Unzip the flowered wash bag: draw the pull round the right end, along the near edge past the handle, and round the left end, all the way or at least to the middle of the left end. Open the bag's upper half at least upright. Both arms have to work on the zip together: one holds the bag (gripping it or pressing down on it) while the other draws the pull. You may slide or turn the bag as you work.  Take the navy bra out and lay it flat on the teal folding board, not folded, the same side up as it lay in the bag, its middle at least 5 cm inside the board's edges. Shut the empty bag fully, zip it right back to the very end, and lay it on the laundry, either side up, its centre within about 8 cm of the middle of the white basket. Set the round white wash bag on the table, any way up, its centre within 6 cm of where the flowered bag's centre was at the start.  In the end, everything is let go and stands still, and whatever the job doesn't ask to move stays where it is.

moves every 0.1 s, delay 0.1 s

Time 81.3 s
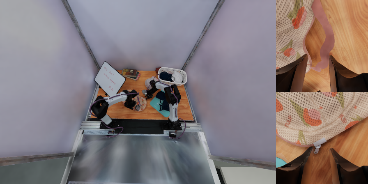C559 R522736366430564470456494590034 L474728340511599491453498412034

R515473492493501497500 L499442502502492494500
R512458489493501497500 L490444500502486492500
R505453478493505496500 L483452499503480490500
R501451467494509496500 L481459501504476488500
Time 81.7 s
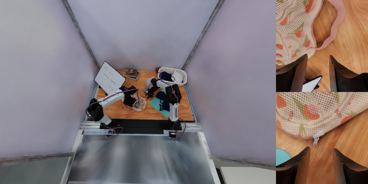C559 R524730368430564469456495590039 L473713341516599495456503410034

R501461465494509496500 L489471502503480489500
R498473458492511495500 L491476503502479488500
R495485458492513494500 L490480502502478487500
R494494455491516492500 L486479503503475485500
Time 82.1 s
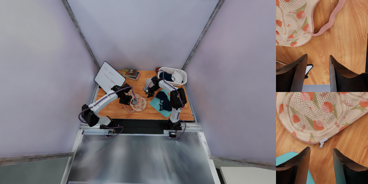C559 R522716361428564475462493592039 L467704340522597504473510404034

R492491457494518492500 L484479502504473484500
R490489464496520493500 L484480502503474483500
R490491468497521493500 L485483503503474484500
R489495471496523493500 L485484504503474484500
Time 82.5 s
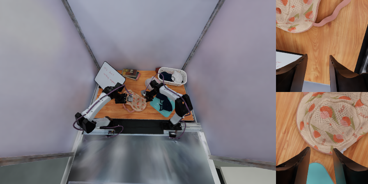C559 R518712347428567481472497596039 L458698340531594515498517401034

R488498473496524492500 L485483504503474484500
R486501476496525492500 L485481505504474483540
R484502481497527492500 L484480506504475483540
R480505489498529491500 L484480505504476483539
